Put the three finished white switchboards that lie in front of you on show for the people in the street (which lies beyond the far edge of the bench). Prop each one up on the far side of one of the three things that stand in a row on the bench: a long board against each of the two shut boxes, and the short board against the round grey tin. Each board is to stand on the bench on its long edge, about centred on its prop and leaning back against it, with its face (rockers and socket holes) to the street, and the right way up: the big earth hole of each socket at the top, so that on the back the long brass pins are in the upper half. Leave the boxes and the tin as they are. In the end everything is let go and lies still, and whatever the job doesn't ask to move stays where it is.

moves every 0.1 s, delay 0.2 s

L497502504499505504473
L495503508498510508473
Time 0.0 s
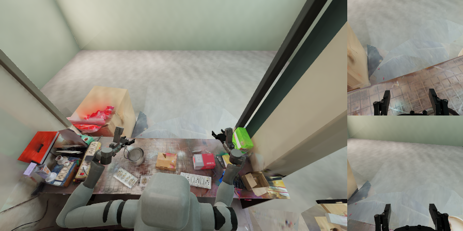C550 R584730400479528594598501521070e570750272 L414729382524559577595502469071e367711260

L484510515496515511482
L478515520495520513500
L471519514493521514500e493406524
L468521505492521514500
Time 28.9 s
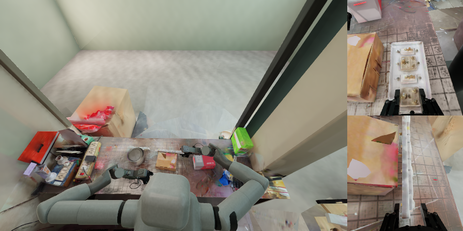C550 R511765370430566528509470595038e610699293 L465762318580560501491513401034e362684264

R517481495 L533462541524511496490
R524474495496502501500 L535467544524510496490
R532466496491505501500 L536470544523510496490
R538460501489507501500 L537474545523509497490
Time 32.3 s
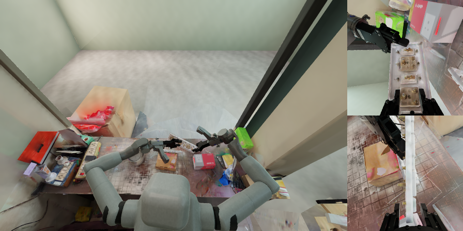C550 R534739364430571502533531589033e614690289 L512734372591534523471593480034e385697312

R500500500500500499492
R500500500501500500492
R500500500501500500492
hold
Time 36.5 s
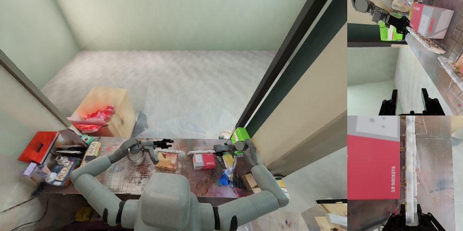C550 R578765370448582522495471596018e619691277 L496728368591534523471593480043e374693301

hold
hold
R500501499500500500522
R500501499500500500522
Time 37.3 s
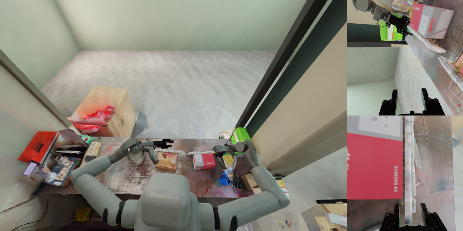C550 R578765370448582523494470595038e619691276 L496728368591534523471593480043e374693301

hold
R501499500
R502497499
R508488497
R512479496
R513471496501501500500
R511468495502502499500
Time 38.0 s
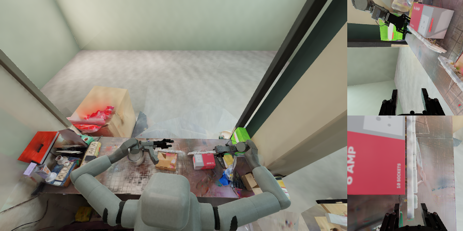C550 R580763368448582522494471595038e619690274 L496728368591534523471593480043e374693301

R486465493504505497500
R461464490506507496500
R451469489507504497500
R459477491505503497500
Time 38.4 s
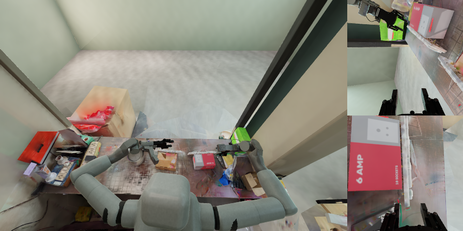C550 R576750365453584529501468595038e621687267 L496728368591534523471593480043e374693301

R472485494504502497500
R480489497504502498500
R491494499
R496496500
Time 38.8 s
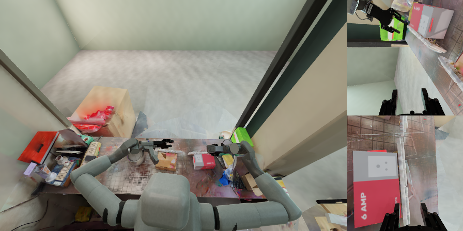C550 R565744363458584534503463593038e622686264 L496728368591534523471593480043e374693301

R500498502
R500498501
hold
hold
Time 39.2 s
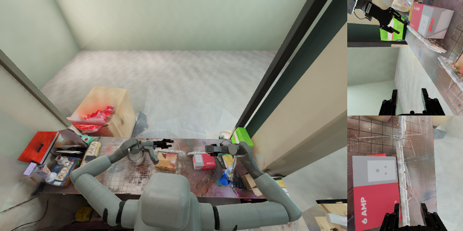C550 R563743363458584536504462592038e622686263 L496728368591534523471593480043e374693301

hold
hold
hold
hold
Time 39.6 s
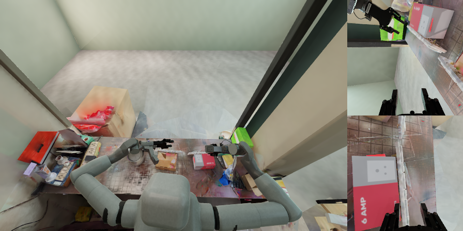C550 R563743363458583536504462592038e622686263 L496728368591534523471593480043e374693301

hold
hold
hold
hold
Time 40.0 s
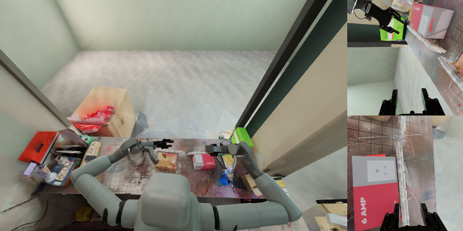C550 R563743363458583536504462592038e622686263 L496728368591534523471593480043e374693301

hold
hold
hold
hold
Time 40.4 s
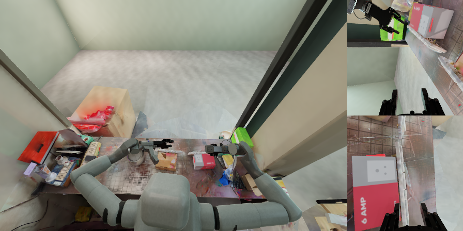C550 R563743363458583536504462592038e622686263 L496728368591534523471593480043e374693301

done
